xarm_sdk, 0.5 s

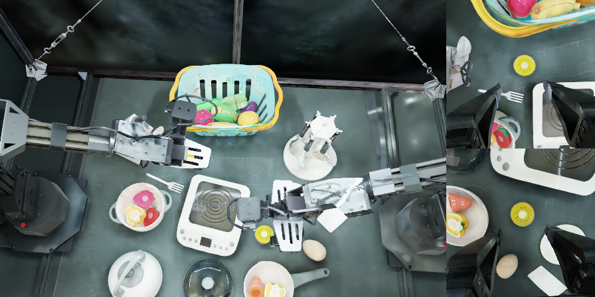R -31 -94 88, -2 25 -97, 100 8 0, 58. L 130 124 108, 37 -7 -93, -17 -99 0, 59. Camera -258 11 1020, 41 2 -91, 5 -100 0
right.set_servo_cartesian([-31.2, -93.8, 88.0, -179.8, -14.7, 94.4])
right.set_gripper_position(792)
left.set_servo_cartesian([129.5, 124.0, 107.9, 179.8, -22.0, -9.5])
left.set_gripper_position(809)

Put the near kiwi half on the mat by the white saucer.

right.set_servo_cartesian([-31.6, -89.1, 97.0, -179.7, -16.1, 94.5])
right.set_gripper_position(805)
left.set_servo_cartesian([129.6, 124.2, 107.9, 179.7, -22.1, -9.6])
left.set_gripper_position(814)
